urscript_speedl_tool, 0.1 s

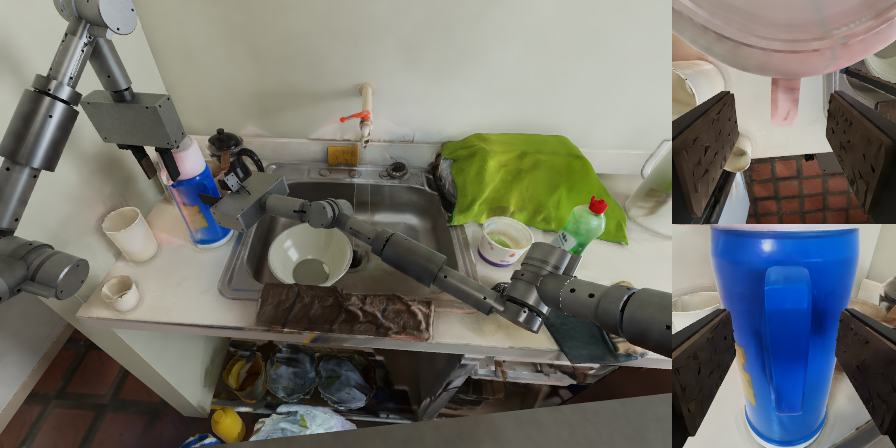R -287 473 577, -85 21 49, 50 1 87, 51. L -368 396 550, 1 100 3, 99 0 -17, 45. Base. Head -6 45. Camera 657, -1 71 71, 100 1 0

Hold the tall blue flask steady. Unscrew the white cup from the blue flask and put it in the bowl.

speedl(in_tool([0.002, 0.006, 0.012, 0.00, 0.00, 0.00]), a=5) # right
rq_move(92) # right
speedl(in_tool([0.001, 0.000, 0.010, 0.00, -0.03, -0.01]), a=5) # left
rq_move(110) # left
set_base([0.000, 0.000, 0.00])
set_head([0.00, 0.00])
